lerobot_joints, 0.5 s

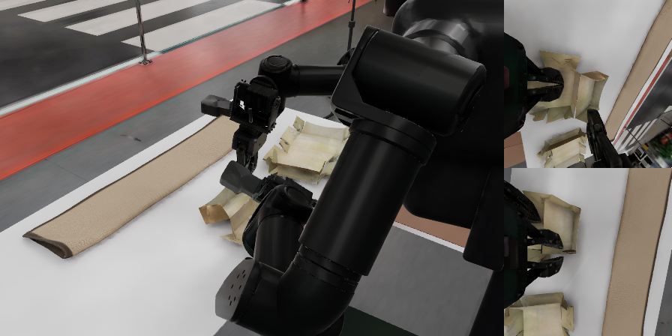R joints -41 -25 49 -89 -123 52 -90, 428 -93 57, 17 -4 -98, 8 -100 5, 21. L joints -15 42 -62 -118 88 9 51, 340 -1 19, 50 -38 -78, -1 -90 43, 0. Camera -95 757 737, 43 -73 -54, -86 -51 0
{"right_j1.pos": -40.6, "right_j2.pos": -24.8, "right_j3.pos": 48.8, "right_j4.pos": -88.9, "right_j5.pos": -123.3, "right_j6.pos": 52.1, "right_j7.pos": -89.8, "right_grip.pos": 23, "left_j1.pos": -15.2, "left_j2.pos": 41.7, "left_j3.pos": -61.9, "left_j4.pos": -118.4, "left_j5.pos": 88.4, "left_j6.pos": 8.9, "left_j7.pos": 51.5, "left_grip.pos": 0}

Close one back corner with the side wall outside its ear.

{"right_j1.pos": -42.3, "right_j2.pos": -39.6, "right_j3.pos": 57.1, "right_j4.pos": -108.1, "right_j5.pos": -122.7, "right_j6.pos": 41.8, "right_j7.pos": -79.7, "right_grip.pos": 36, "left_j1.pos": -15.3, "left_j2.pos": 41.7, "left_j3.pos": -61.9, "left_j4.pos": -118.3, "left_j5.pos": 88.7, "left_j6.pos": 9.3, "left_j7.pos": 52.0, "left_grip.pos": 0}
